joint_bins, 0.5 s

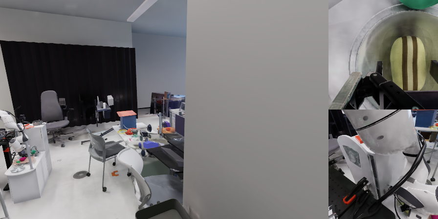R joints -25 86 -6 -75 62 147 39, 522 -249 -392, 19 35 -92, 85 -52 -2, 71. Camera 1527 -2984 790, 36 91 -22, 93 -36 0

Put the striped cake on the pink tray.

128 128 129 127 128 128 128 204
